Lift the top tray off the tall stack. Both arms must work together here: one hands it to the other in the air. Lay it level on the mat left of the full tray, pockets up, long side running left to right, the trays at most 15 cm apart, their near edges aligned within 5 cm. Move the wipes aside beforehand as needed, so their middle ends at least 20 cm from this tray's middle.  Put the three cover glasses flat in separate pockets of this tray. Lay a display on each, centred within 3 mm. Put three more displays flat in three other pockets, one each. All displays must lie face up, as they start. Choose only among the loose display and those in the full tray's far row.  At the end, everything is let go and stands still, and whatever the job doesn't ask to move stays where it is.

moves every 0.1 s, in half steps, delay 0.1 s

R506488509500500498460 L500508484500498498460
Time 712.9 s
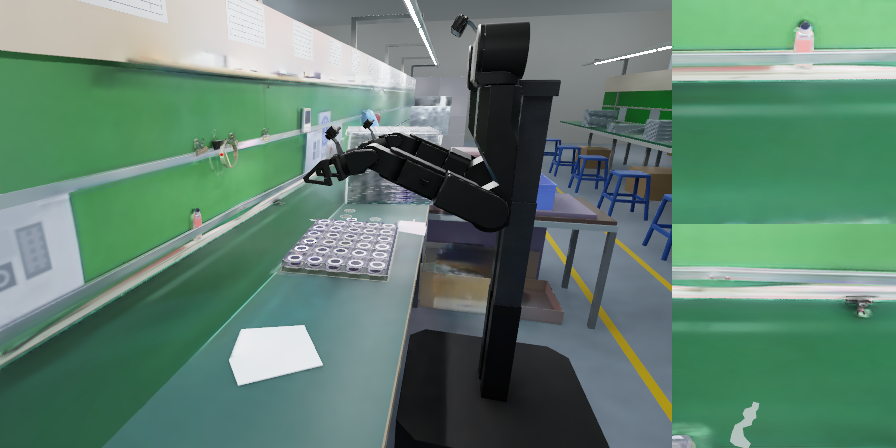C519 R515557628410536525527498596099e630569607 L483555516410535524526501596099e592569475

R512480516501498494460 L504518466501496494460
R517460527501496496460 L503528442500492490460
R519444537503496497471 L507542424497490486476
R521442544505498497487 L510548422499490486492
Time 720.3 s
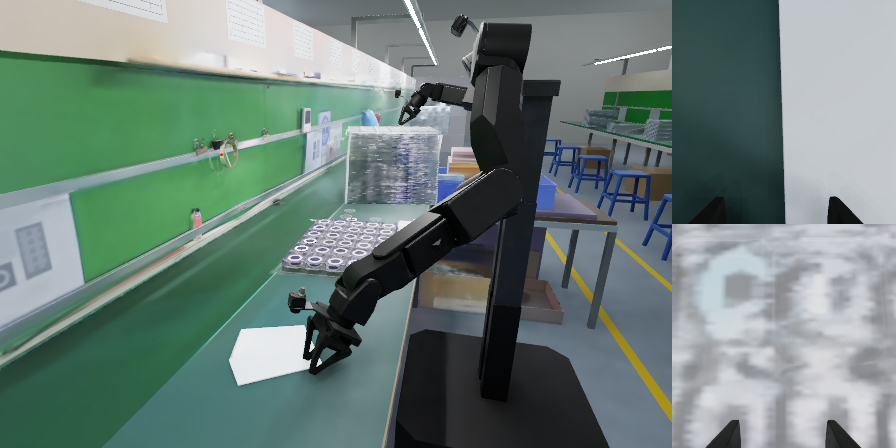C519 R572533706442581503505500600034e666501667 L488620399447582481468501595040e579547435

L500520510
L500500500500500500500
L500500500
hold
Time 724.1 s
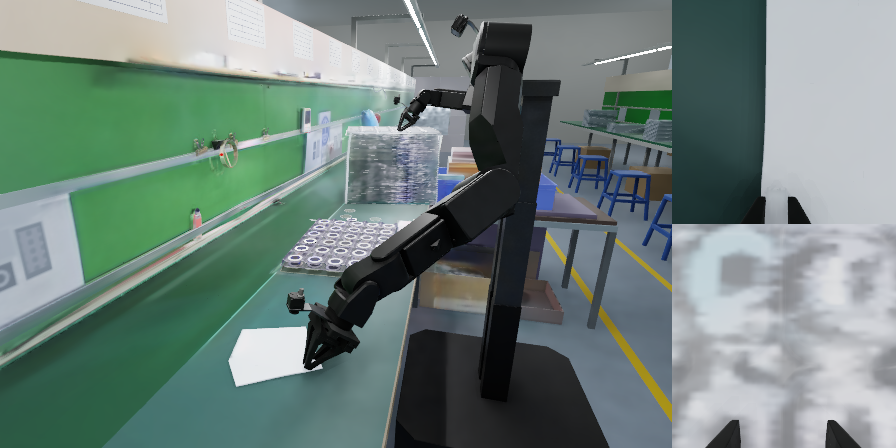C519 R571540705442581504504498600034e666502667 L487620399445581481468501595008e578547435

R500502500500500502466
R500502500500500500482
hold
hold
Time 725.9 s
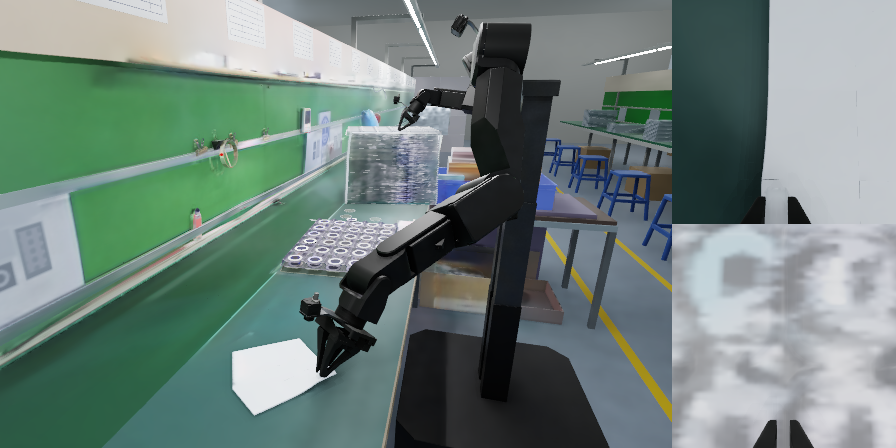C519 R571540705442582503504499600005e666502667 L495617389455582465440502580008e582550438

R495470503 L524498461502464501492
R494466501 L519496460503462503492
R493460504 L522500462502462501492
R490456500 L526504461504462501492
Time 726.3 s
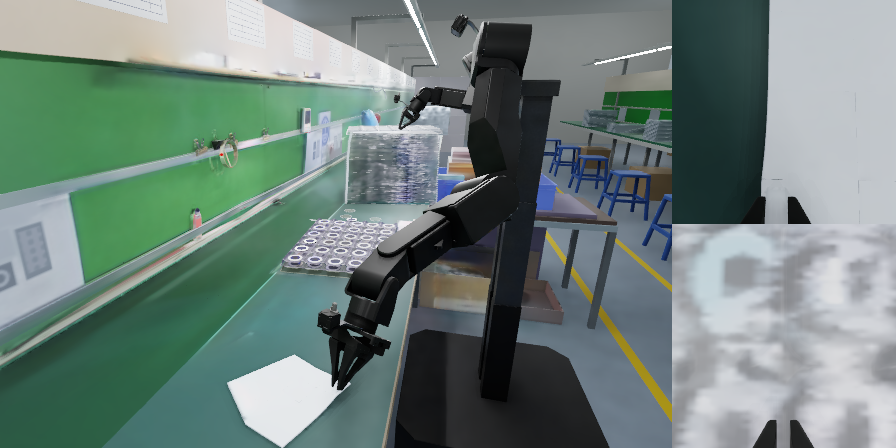C519 R571538706443582502504500600005e666502667 L502617381466582454421501561008e580551440

R489456496 L526504461504462501492
R489454486505496503496 L525502457502460500492
R487452479505496503496 L524498455502462500492
R478462452505492503496 L522494454502464501492
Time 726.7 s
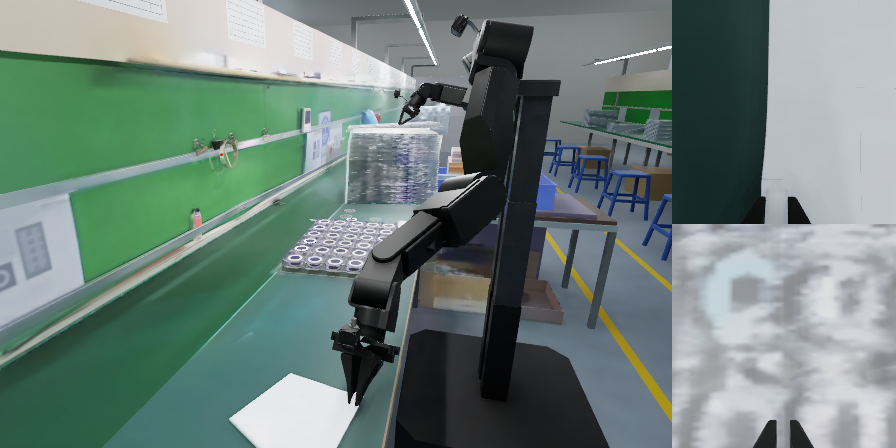C519 R571533705443582503506500600005e666502667 L508618374480583447407501537008e575550441

R471476429504488501496 L524498455502464501492
R480486441502490501496 L515504476504478501492
R481492439502490501496 L506506492506488501492
R481500430500492500496e506490499 L508508492504490499492
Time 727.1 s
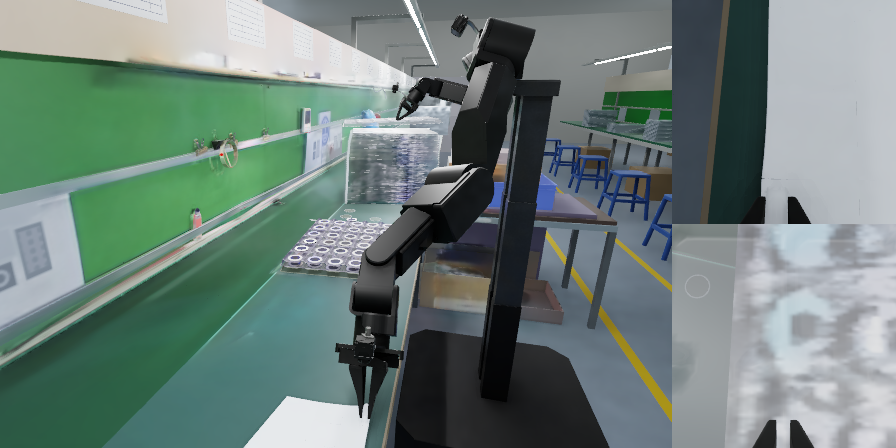C519 R567528696441581503503498600005e666502667 L512618367490582444402501520008e568546439

R485502436502490500496e506488501 L502504493502492501492
R486500433501488498496 L498496492502496501526
R479494429502490500496 L497496495500498502526
R481494437502490501496 L499494494500498502520
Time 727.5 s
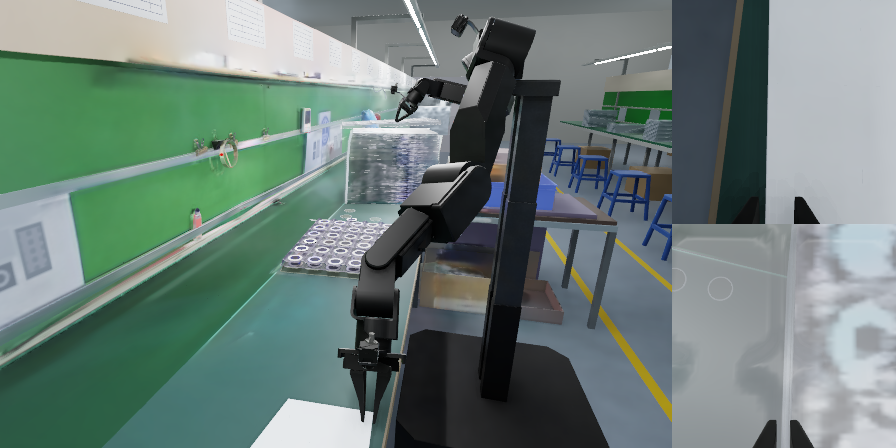C519 R564529686442581501501499600005e667501667 L513619367492583445401501517022e567545438

R480494433502488501496 L497494497
R479494429502490501496 L497494495
R481492437504488501496 L497494495
R480488435504488501496 L498484500
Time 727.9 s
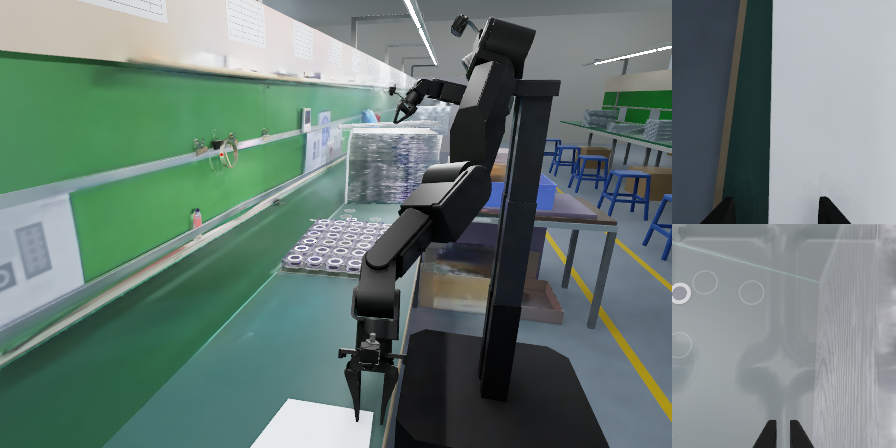C519 R561531674442582498497501600005e666501667 L513619366492583445401501516032e567545438

R475486432505492503496 L502478508
R476486436507488502496 L499476502
R477486431506486501496 L513478521497506497500
R475488430504488501496 L518470539499510494500
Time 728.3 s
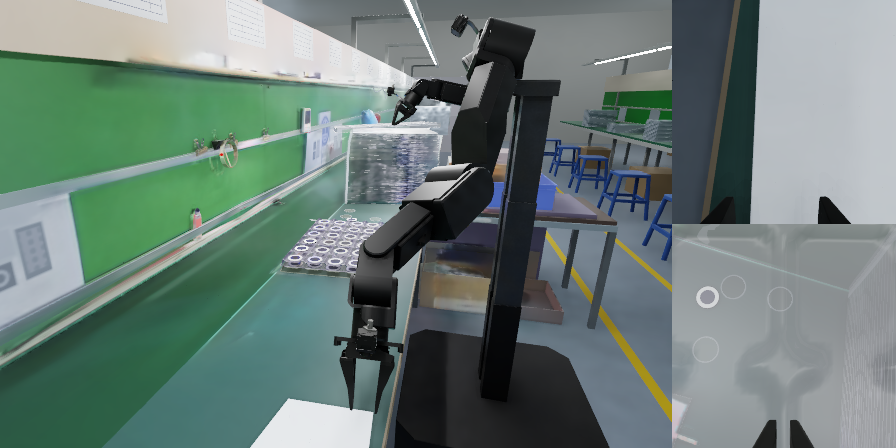C519 R558531664442581496495501600005e664499669 L512613367491584446401498515032e569547439

R481486437507486502496 L505470530494514499500
R486488440504488501496 L495472538494520499500
R481490439502490501496 L495474557497526495500
R482488434506486501496 L496480563497528495500
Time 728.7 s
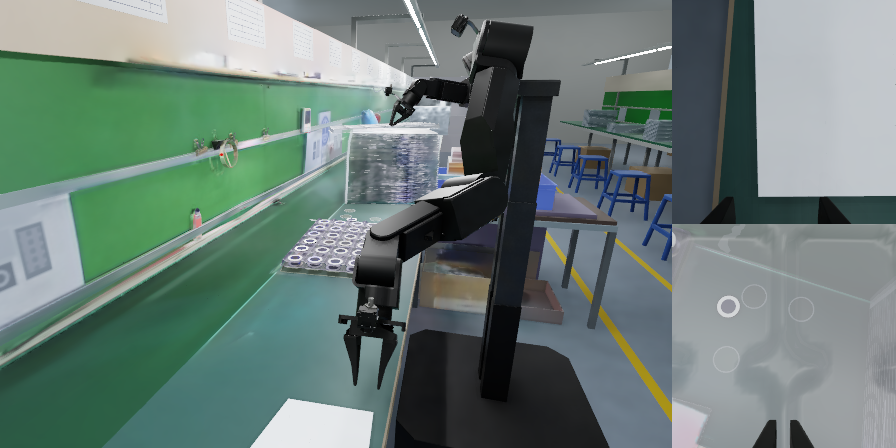C519 R554531654441581495493501600005e659494673 L512608374487584448403500523032e578552442

R486490433504488501496 L495486567497528497500
R486492431502488501496e439422527 L495482567497530495500
R488492433506486499496 L495482565497528495500
R489490435506488499496 L496484569497528497500
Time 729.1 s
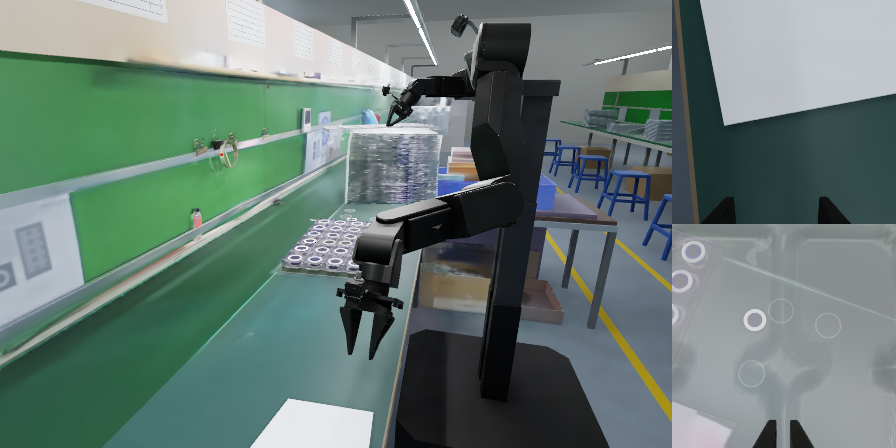C519 R550531643441580493489500599005e649486677 L510604387480585451409502541032e586555444

R488492433502490500496 L497484575499530496500
R479496423493490506496 L498486570499528494500
R486498425495490503496 L498484568499528494500
R486492431499492504496 L497484573499530496500
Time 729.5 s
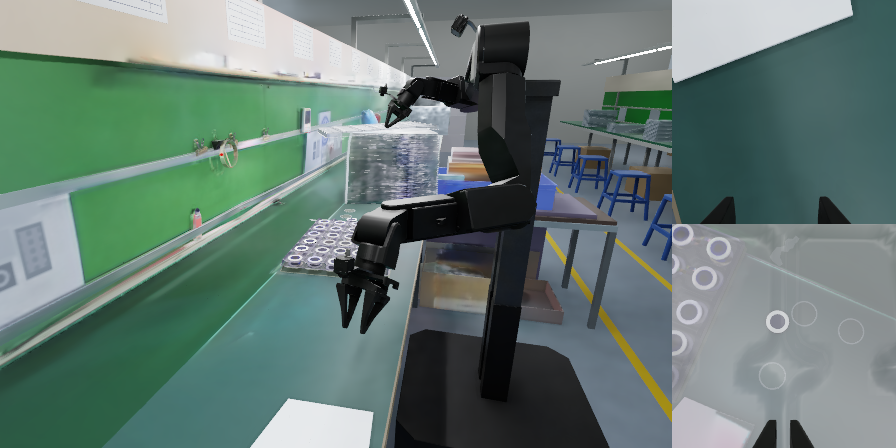C519 R547531632444582493484498599005e638497678 L508600400473586456418503557032e592556445

R484492434498490507496 L500488570497528497500
R487494427497488505496 L501490572499528494500
R487494437500492502496 L500488576501530494500
R484492432495490505496e428530491 L500486570499528496500
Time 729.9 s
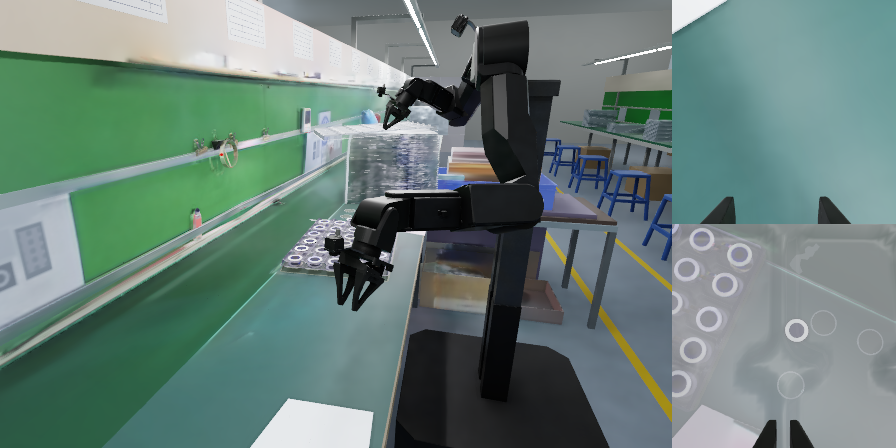C519 R544532621443582492481497598005e626510676 L505596413467587462430505571032e596556445

R488502439497488505496e441514494 L502486569499528496500
R491510447503486503496 L502488576501530494500
R492512448499488502496 L503490571499528494500
R492522448496486501496 L500486570499528496500
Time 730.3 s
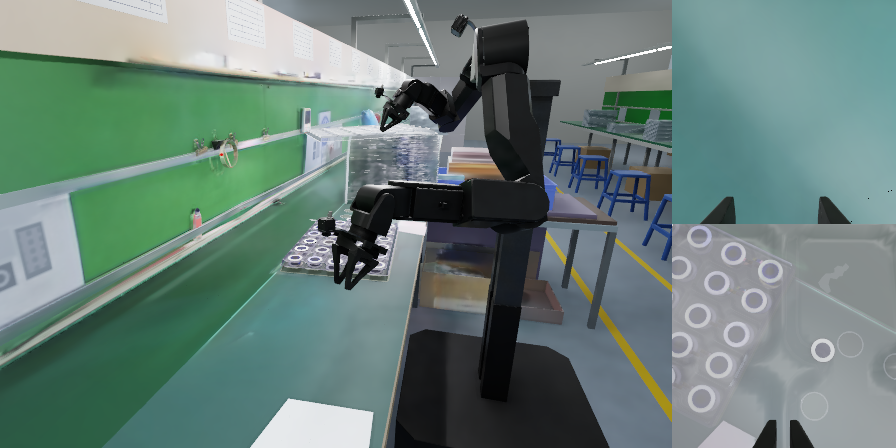C519 R541533611443581487475497597005e614515674 L503592426463588470445505583032e598556444

R490528459499486502496e472502494 L501486574501530494500
R491530463498486500496e475496498 L502488567499528496500
R492538473502486500496 L500486568499528496500
R487544472500486502496 L502484569501528494500e493486479
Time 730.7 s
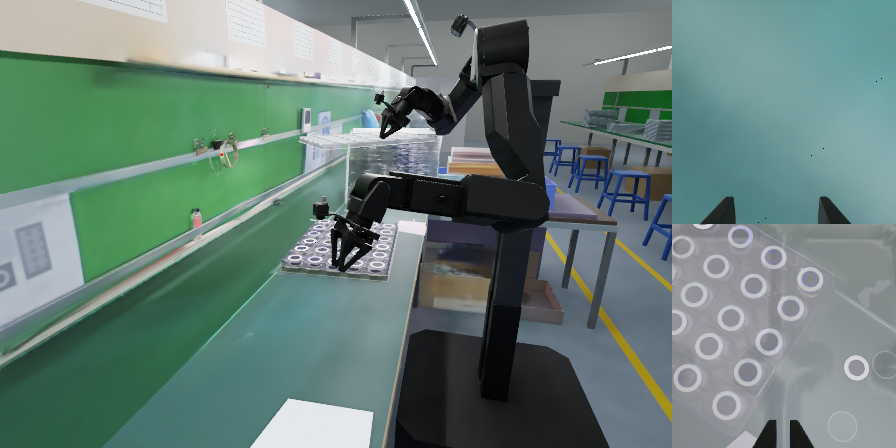C519 R539539602443580480464498593005e609518672 L501589440460589478461506592032e597555443

R493550471500486498496 L499484566499526496500e490482476
R497554472499484496496 L497482564497528497500
R493554473500484498496 L499484574501530496500
R494552475499488496496 L496484571501528498500
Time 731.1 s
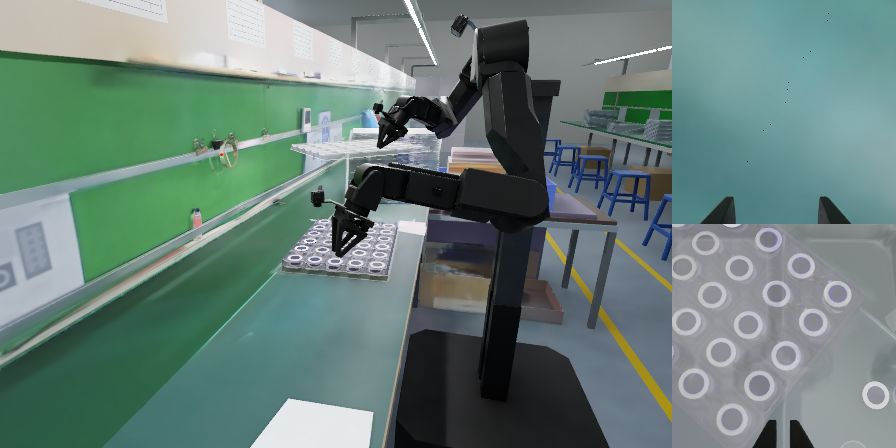C519 R537547595445579473453497588005e607521670 L501586452460591485479507598032e594553440

R493552473500486498496 L488476571502528500500e467484481
R493552471500484500496 L485472576501530498500e458480477
R494552475501486498496 L487472567498530499500
R493554473500486498496 L489476573502528500500
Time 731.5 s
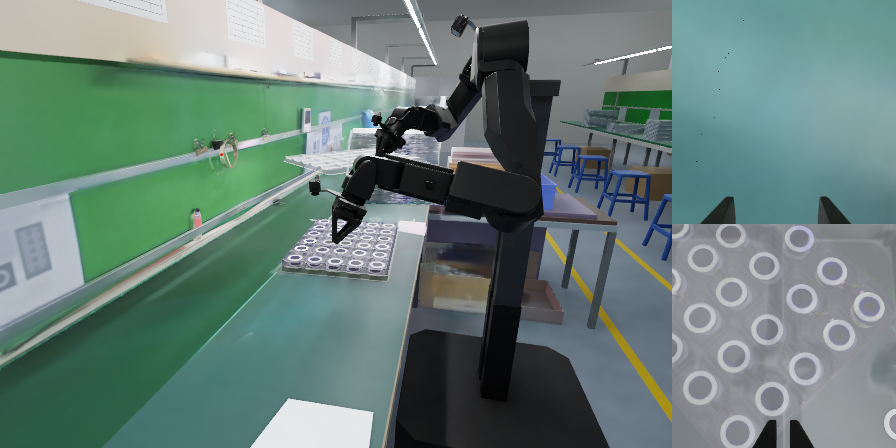C519 R535556589448579467442496582005e605524668 L499582466461592494498506600032e589550437

R491554471500484498496 L493480576501528498500
R494552475501486498496 L490478570502528500500e451478485
R492550473500486500496 L490476570502528500500e444472480
R491552471500484500496 L491474564496530499500
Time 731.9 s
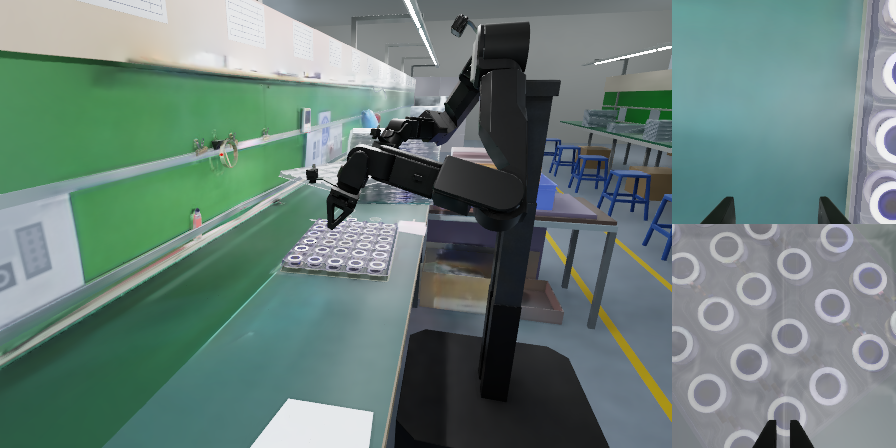C519 R534566583453579461433496574005e602528665 L497578479463593503517504599032e580549437

R490550476500486498496 L492478572503528497500
R488546476500488500496 L494480578503528497500e443480501
R484542475500488502496e482522478 L494482578503528497500e434474499
R486540475500486500496 L493478565498528500500
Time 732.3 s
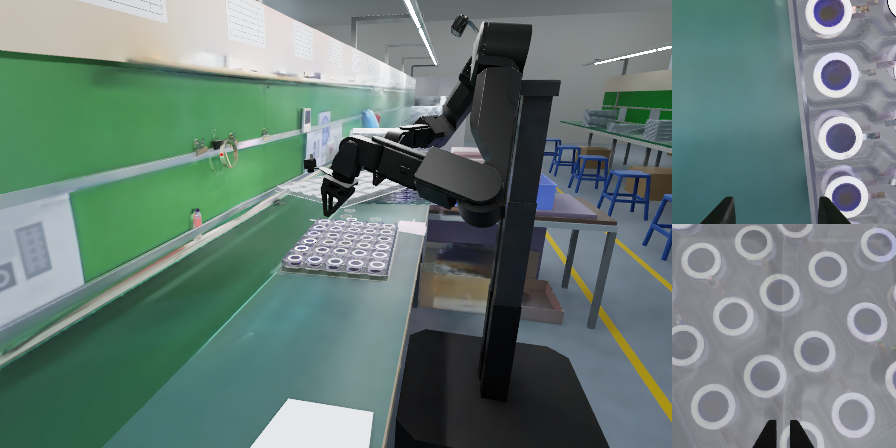C519 R532576577458579456424496565005e598531662 L496574493467594511535501594032e570545437

R488534476500490500496 L491480564500524500500
R490532484502492500496 L498486577501526496500e438480517
R488524482500492502496 L495488575503524495500e436474515
R488516484 L495500565498516500500
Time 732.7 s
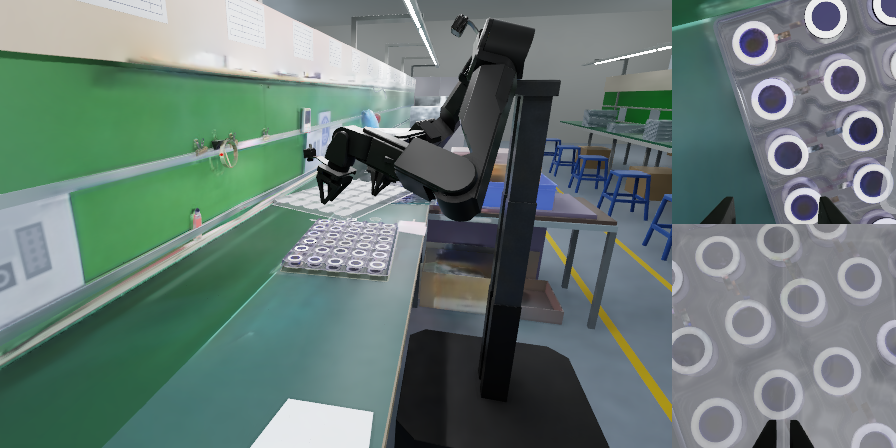C519 R531583572462579452419496559005e595534658 L494570507470594518551500586032e558542439

R491512488498498500496 L498514562498506499500
R492510485498496500496 L509520582501508496500e453504546
R494506491 L506512560501508498500e456486523
R492498492 L503510547498506500500
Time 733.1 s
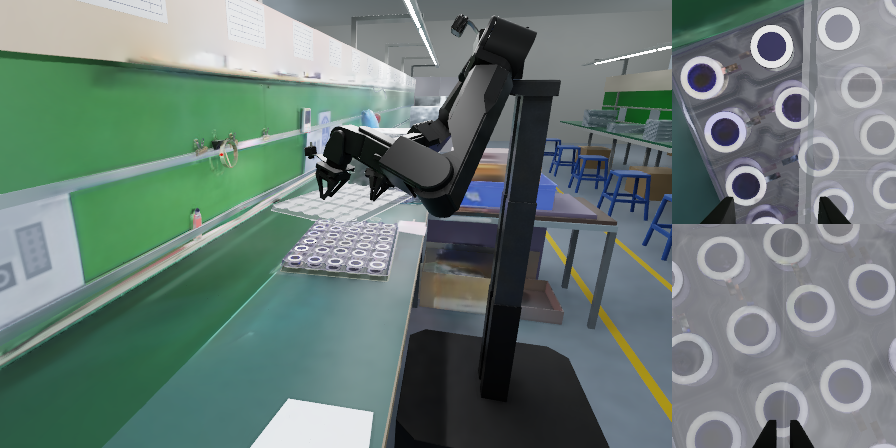C519 R530586570463579451418497557005e593536656 L494571520472594520556499583032e549541446

R492496492 L502520551
R491498490 L510526578e460508557
R494498491 L511516565e460492538
R494498493 L505512554
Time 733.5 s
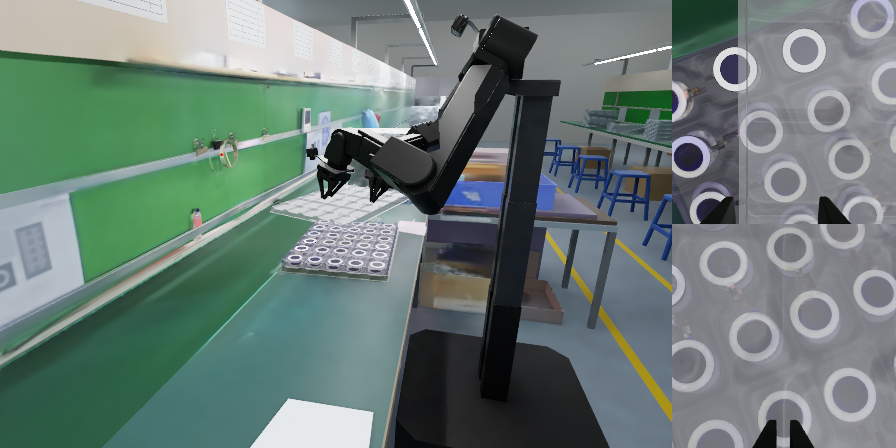C519 R530587568464579451417497556005e592537655 L494573531471594520556499583032e543542453

R494500493 L502518559
R493500489 L509524582
R494500491 L511516563e466494547
R494498493 L506518550e464484537
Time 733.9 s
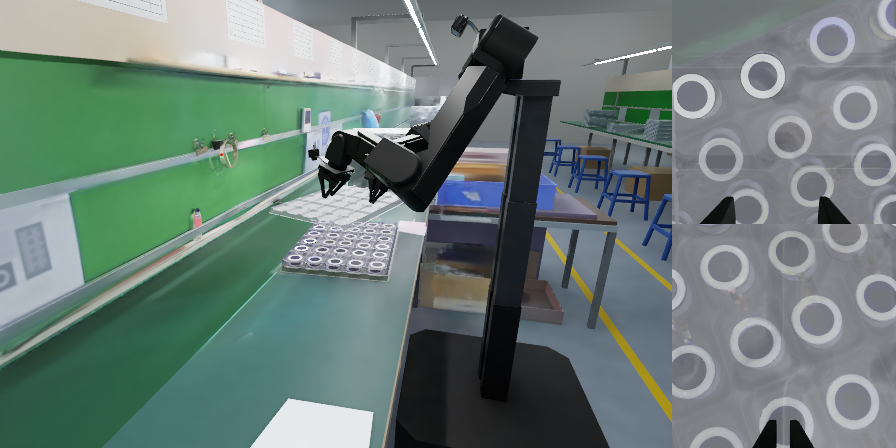C519 R529587567464579451417496556005e591537654 L495576543472594521557499582032e538542462

R494500493 L498516542494502501500
R494500491 L503520547
R496500491 L513518553
R497498495 L506512535e476486528
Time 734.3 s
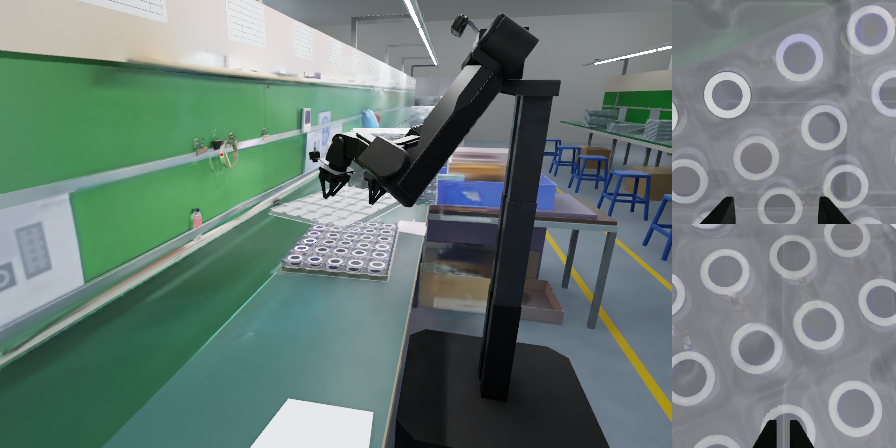C519 R529588566463579451417496556005e590538653 L495578551472594520557499582032e533541469

R497498495 L501512522e474480519
R497500495 L500512518
R496500493 L503518514
R496500493 L508520515
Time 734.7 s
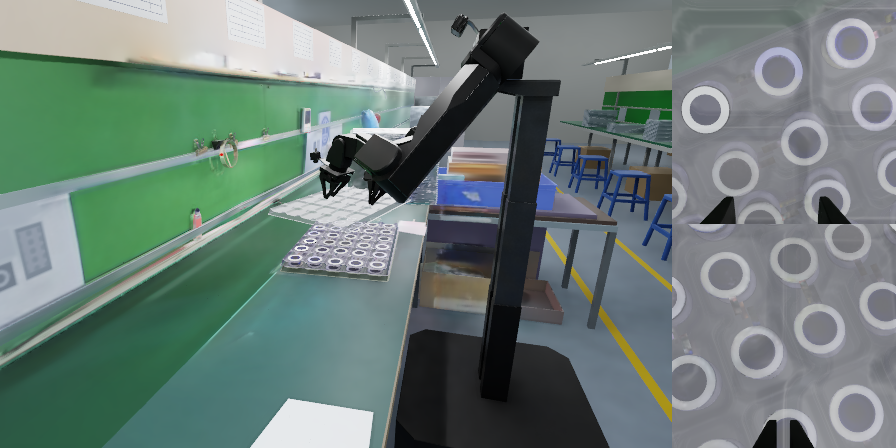C519 R529588565463579451417496556005e590538652 L494580555472594520557500582032e530539473

R497498495 L511516520e488492517
R499498494 L510518518e485488516
R499498494 L506512515
R499498494 L502510510
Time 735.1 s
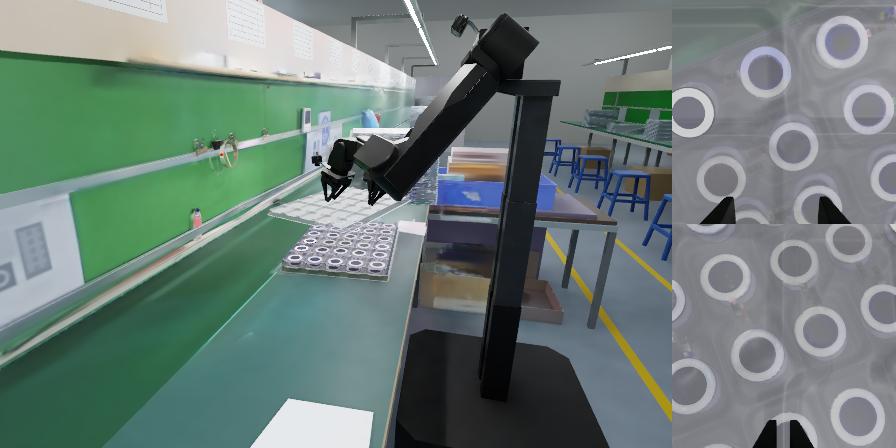C519 R528588565463579451417496556005e590539652 L495582557472594520557500582032e529538475

R499498494 L507508511
L508504508e494494508
L506504507e493494506
L503500505
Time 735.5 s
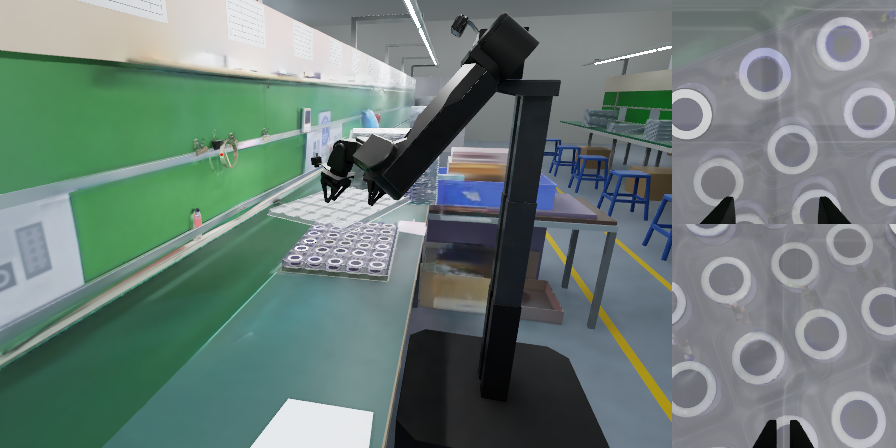C519 R528588564463579451417496556005e589539652 L495583558472594520556500583032e528538475

hold
hold
hold
hold
hold
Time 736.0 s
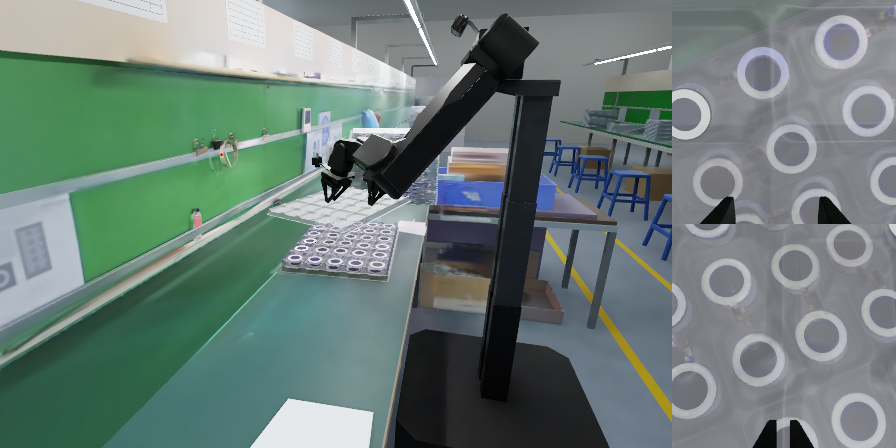C519 R528588564463579451417496556005e589539652 L496583558472594519557500582032e528537476

hold
L502510500
L503520497500498500500
L507520494
L511522495
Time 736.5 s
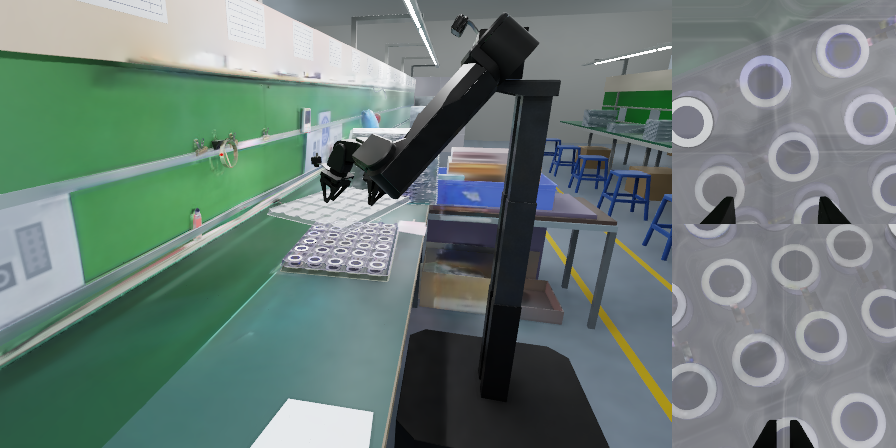C519 R528588564463579451417496556005e589539651 L494583558470593520557500582032e528537476

L513528495498498499500e502502500
L515532492e502502500
L513530493
L506526492
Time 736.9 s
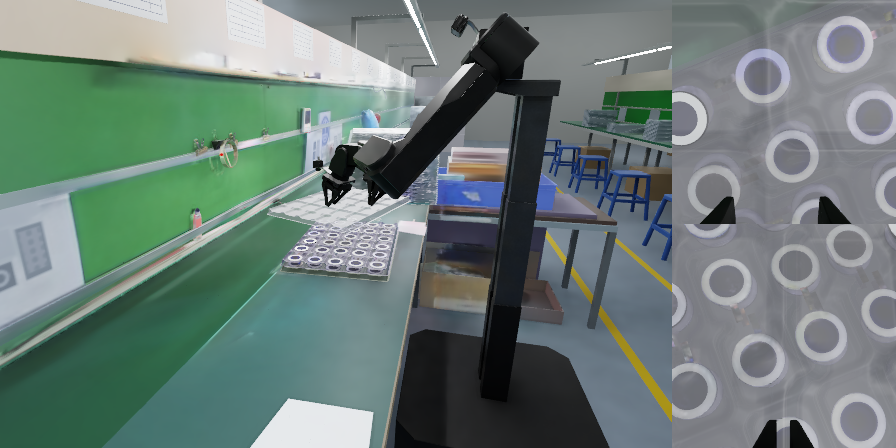C519 R528588564463579451417496556005e589539651 L495586558470593519556501583032e528537476

L506526492
L511524493
L513522495499498494467
L516520496501498494467
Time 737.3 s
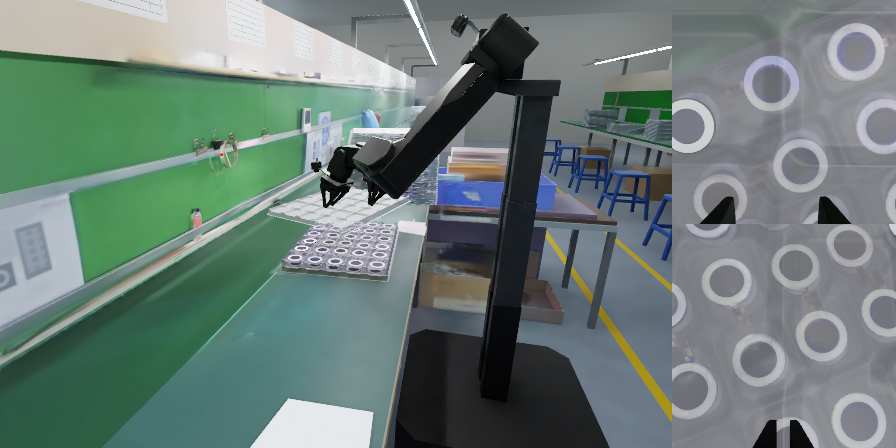C519 R528588564463579451417496556005e589539651 L494588558468593519556502583025e528537476

L516518496501500496482
L515516492
L513514493
R496498501 L511512493
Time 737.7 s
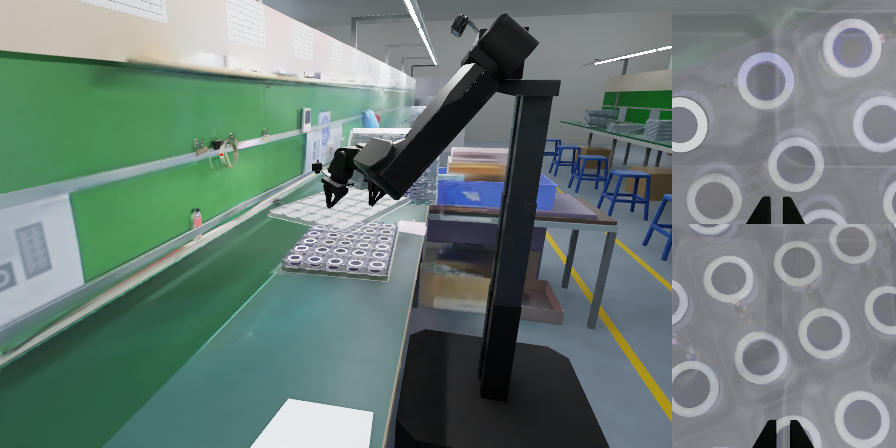C519 R529589564464579451417497556005e589539651 L495589558469593519556501583004e528538476

R494498501 L507508496
R494496501 L507506496
R494494501 L506506499
R494496501 L506504499
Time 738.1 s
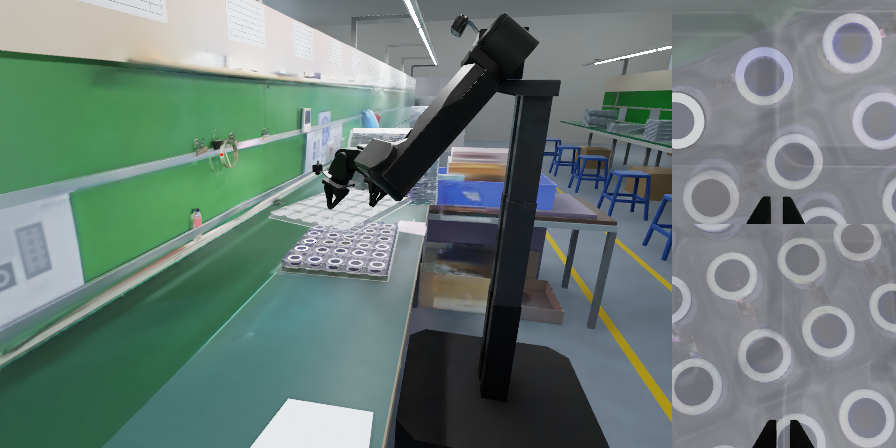C519 R529589564464579451417497556005e590539651 L495590558470593519555501583004e529539476

R492496502 L504504499
R494496501 L504504499
R494496501 L504502499
R494496501 L504502499
R494496501500500502524 L504502499
R494496501500500502524 L504502501
R499498502500500500518
R510506498 L495494503
R518514496 L490490502
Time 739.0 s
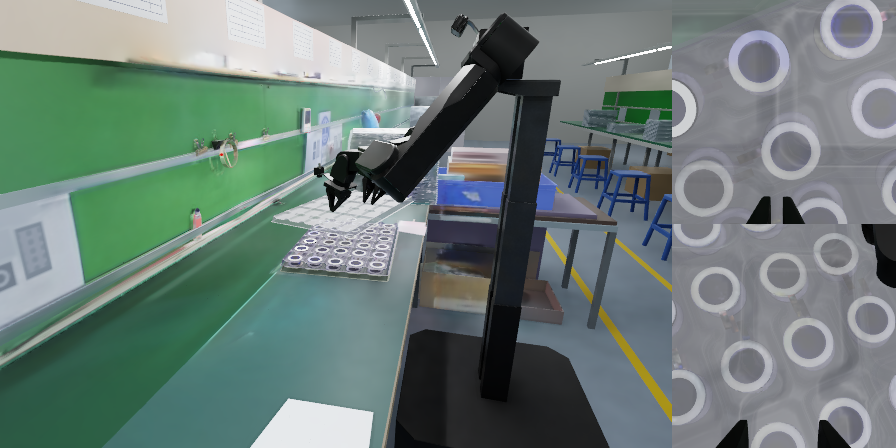C519 R526587564461578451418495557028e589539652 L497591557472594519556500583004e530539476

R516512498 L490490502
R514510497 L492490502
R512498499 L494494501
R510484498 L495494503
R504470507501502498533 L492494483500498500496
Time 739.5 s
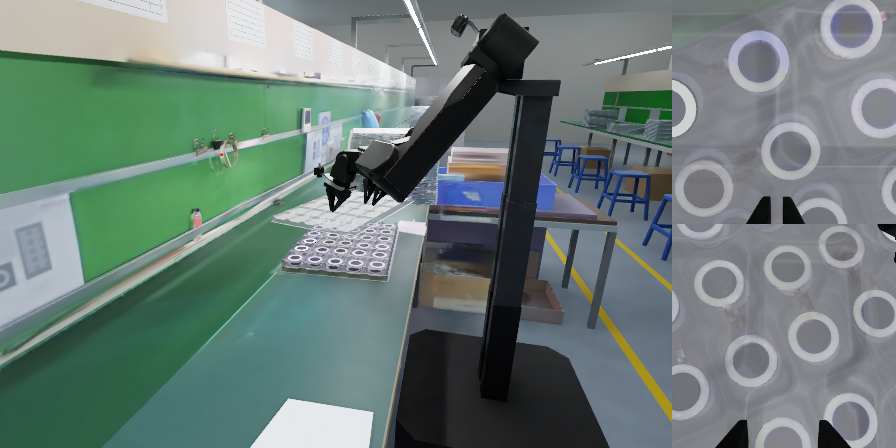C519 R527588564463579452418496557028e589539652 L497591557472594519556500583004e530539475

R501458512502506500533 L489496464500494500496
R496460519500508500519 L487498435500492500496
R496470528501510498500 L488500423500490500496
R497480540505512497500 L495506417500490500496
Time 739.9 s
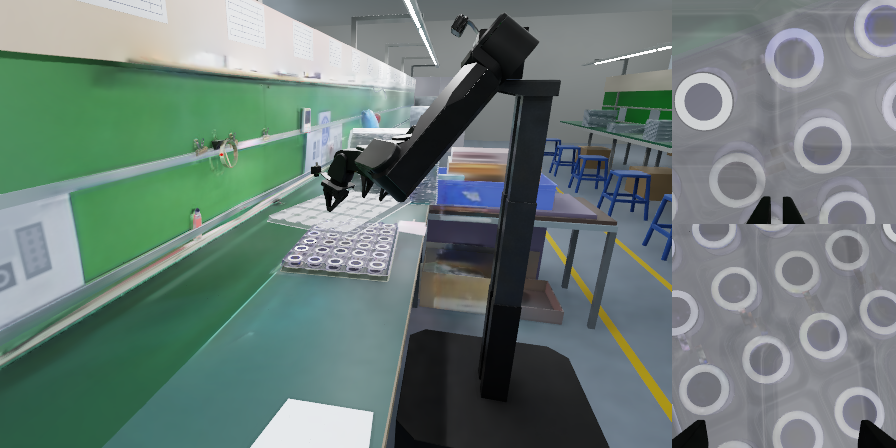C519 R529583564464581453419498559060e589539652 L494589550470594518553501585004e530538470

R496484528502506500500 L504510450500494498496
R499488529503508497500 L503508452499494496496
R501492539504514493500 L499504443501492498496
R502490543504514493500 L495504421500490500496
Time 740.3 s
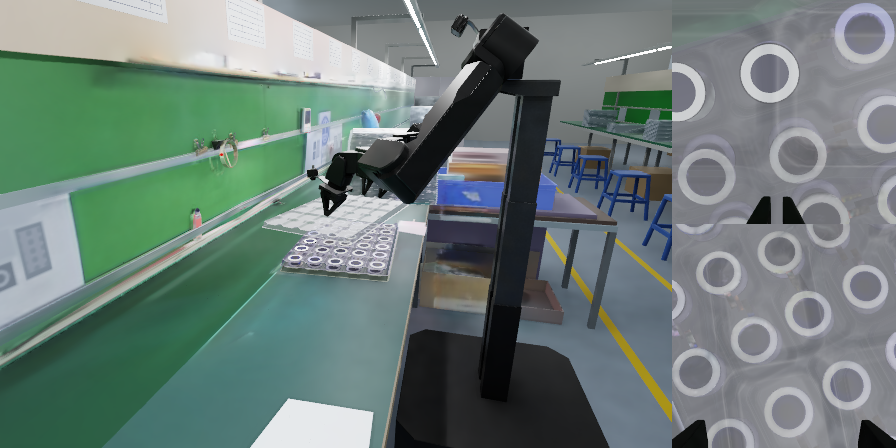C519 R529581568464583457423500564061e591538653 L493590539469594517549501587004e533536461

R502494533503510497500 L498510433498492499496
R503496530503510495500 L499508445500494498496
R509498537504514491500 L501504444501494498496
R507498546504516493500 L498506424500490498496
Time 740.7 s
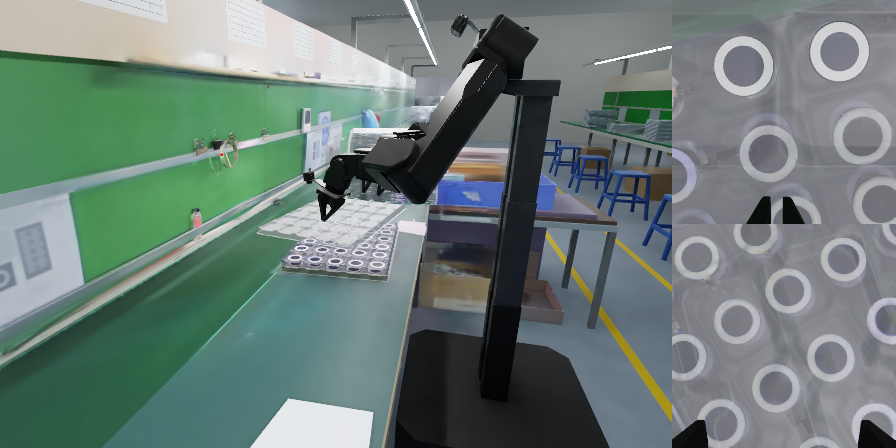C519 R529581573465586462429502570061e592537655 L491590527468593515546501589004e536534451

R506498534503510495500 L494508433498492499496
R507498531502510493500 L498506441500494498496
R507496537504514493500 L498506439501492498496e533496459
R508496543506516492500e523498511 L497508418500490498496e540492451
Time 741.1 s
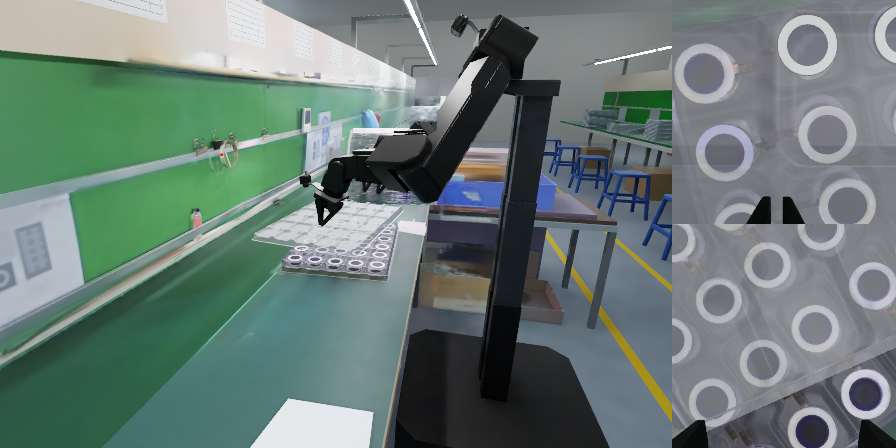C519 R530581578466588467435504576061e594536656 L490590516468593515542500591004e540531443

R508498533502510493500e521500509 L497510435498490499496
R505500530501510496500 L497508437498490499496
R505502540504514493500 L494506432500492498496
R507504548506516490500 L496512413497490497496
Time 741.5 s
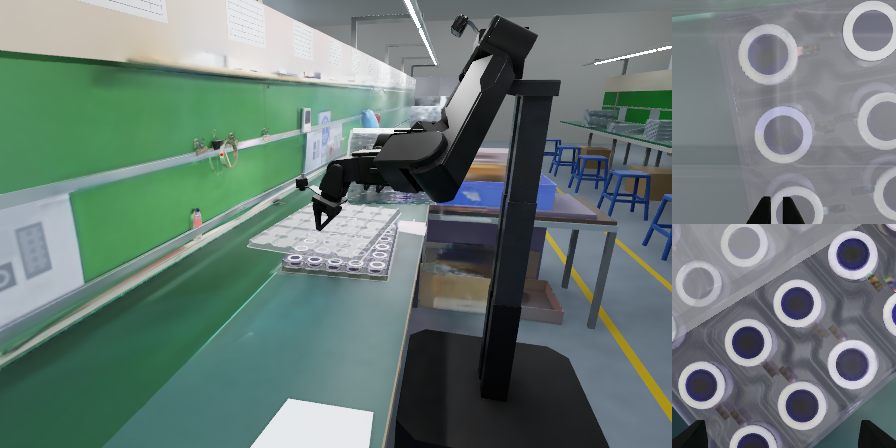C519 R531581583468590471442506581061e596537657 L489590505467593514538499593004e545528436

R506500535505512495500 L493510428496490499496
R506504535505512495500 L495512435498492499496
R510508541504514491500 L498514431500492498496
R508510550506516490500 L495516409495490497496
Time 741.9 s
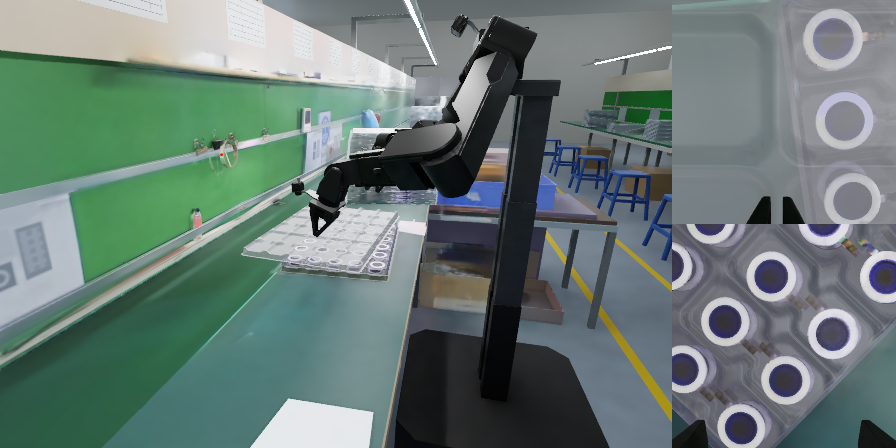C519 R532582588471593476449507586061e598536658 L487591493466593514535499594004e549524430

R503508540505512495500 L494514421493490498496
R505514540505510495500 L493512430496492499496
R508524550506514490500e508482517 L496514431
R507532562507520488500e510480518 L495518409497492497496
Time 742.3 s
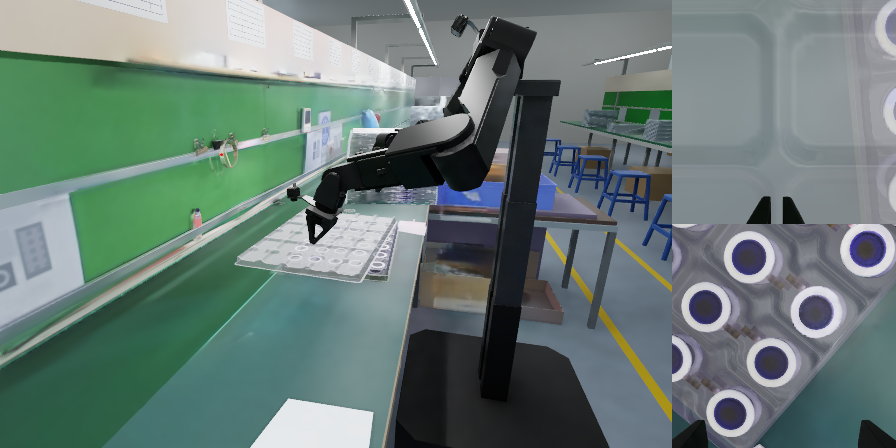C519 R533583593473594479456508589061e600535659 L486592482466593513533499594004e553520425

R504524552508512492500 L493514417493490498496e524488480
R500518545506512492500 L494514425496492499496e523492484
R504522550506516490500 L495516429500494498496
R504528561508518490500 L497518410497492497496
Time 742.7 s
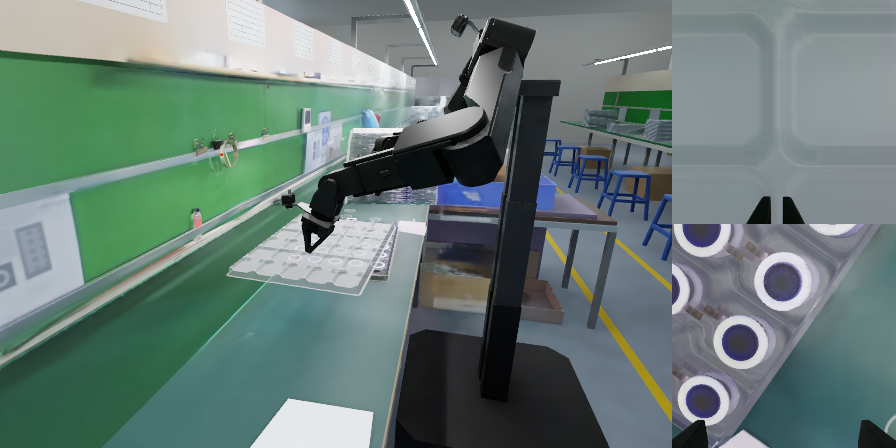C519 R534588599477596483464508593061e601534660 L484593470466593512531499595004e556517421

R504520552506512492500 L493510417494490499496
R508522550506514490500 L495510421493490498496
R507526556506516490500 L497514427500494498496
R508532560507518488500e505484513 L497516408498492499496
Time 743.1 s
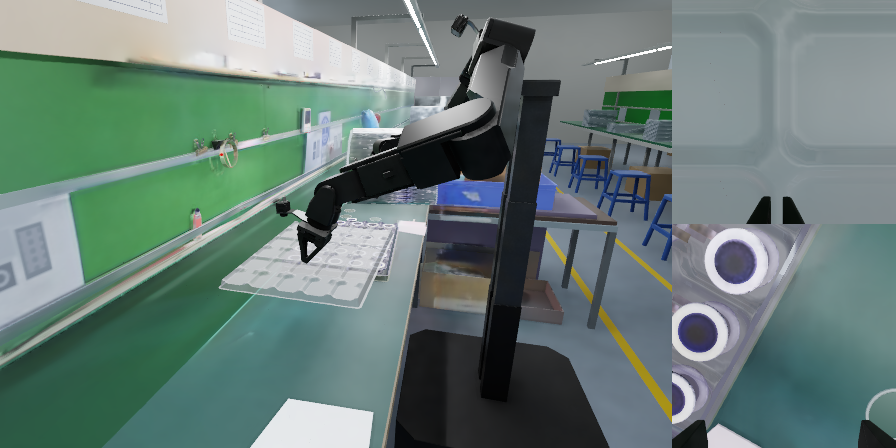C519 R534592605481597487472507596061e602533661 L482594459466593511529499596004e558513418

R508522552508514492500e501482514 L498512414493490498496
R506520550508512492500 L497512420495490497496
R498518554506514492500 L497512427500494498496
R499524564508518492500 L495514402495492497496
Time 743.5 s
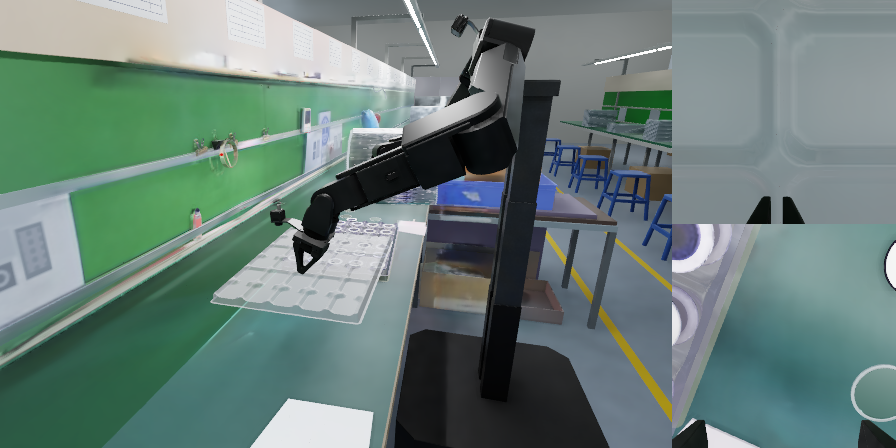C519 R536597611487599491481507598061e602533662 L481596447466593511527499596004e559510417

R498514552507514494500 L497508417493490498496
R500516553506514492500 L494510421496488499496
R502522561506518490500 L491514428500494500496
R503524565508520490500 L490518416498490500496
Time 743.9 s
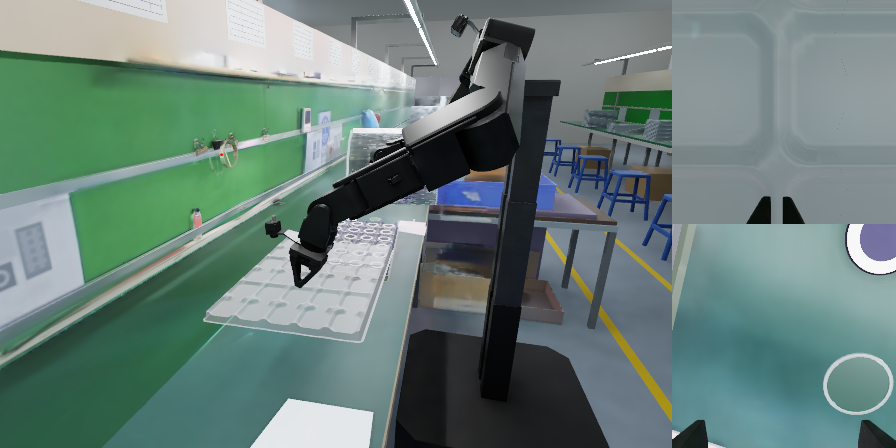C519 R536602618491599494489505599061e602533662 L481599435467594509526499597004e559510416

R505528563508518492500 L488534433496490501496e495528514
R505530554506516492500 L492552465498494500496
R504522542505512495500e495490505 L496548491504492499496
R505520528503510495500e495492503 L498536492
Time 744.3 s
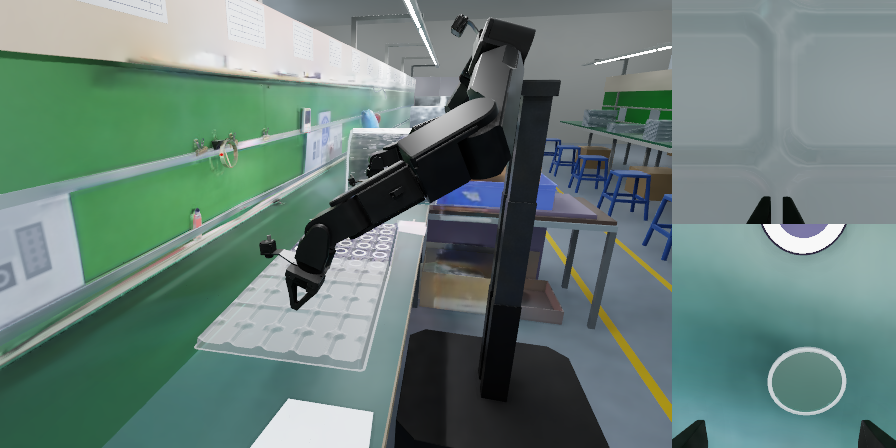C519 R537607626496600498499502600061e602533662 L480606425467594508523500597004e558513419

R505518521503504497500 L495528487
R498514525504506499500 L497530486
R503514522503506497500 L501532496
R502510516 L501522498
